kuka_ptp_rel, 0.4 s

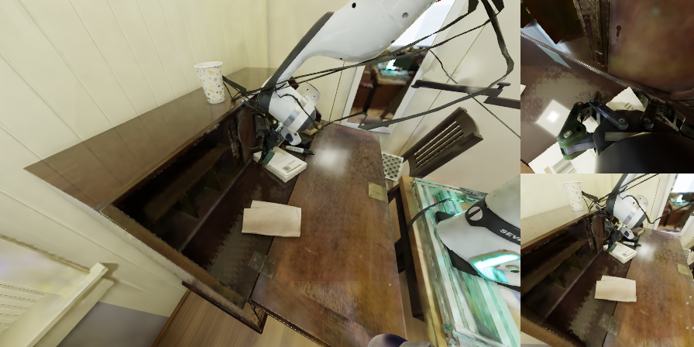R joints -7 37 -1 -109 80 159 71, 692 -73 6, 50 29 -82, 50 -87 0, 88. Camera 413 412 454, 35 -64 -69, -90 -44 -5

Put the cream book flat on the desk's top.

PTP_REL {A1 -1.29, A2 -4.96, A3 1.23, A4 -7.77, A5 3.40, A6 -0.73, A7 -7.12}
